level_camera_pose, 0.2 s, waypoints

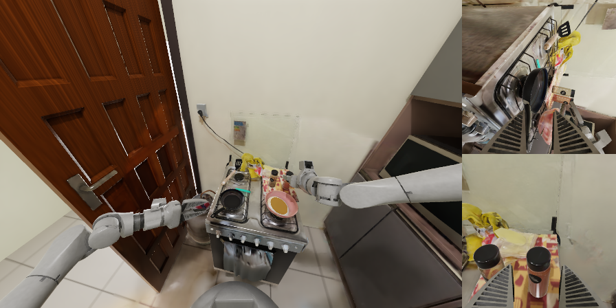R 346 516 575, 9 57 81, 99 0 -11, 70. L -128 542 401, 78 35 51, 20 -92 33, 38. Base. Camera 665, 0 53 85, 100 0 0
R586629394509557581599500489070 L468636350578535551520408533038 B500500500

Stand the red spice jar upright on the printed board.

R588624393510558581599499489072 L468636350578535551520408532040
